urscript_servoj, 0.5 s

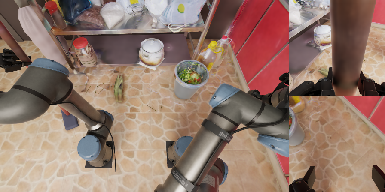R joints -127 -44 -109 -91 90 4, 115 -506 607, 34 -28 -90, -66 -75 -2, 87. L joints -14 -103 -65 -157 55 157, 363 531 619, 39 -79 -47, -90 -44 0, 37. Camera -154 -40 1165, 50 1 -87, 0 -100 -1
servoj([-2.2163, -0.7610, -1.9065, -1.5888, 1.5622, 0.0616]) # right
rq_move(2) # right
servoj([-0.2459, -1.8019, -1.1288, -2.7420, 0.9584, 2.7459]) # left
rq_move(148) # left

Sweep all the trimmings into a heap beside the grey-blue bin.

rq_move(0) # right
servoj([-0.1754, -1.9270, -0.9749, -2.8866, 0.9862, 2.8380]) # left
rq_move(254) # left
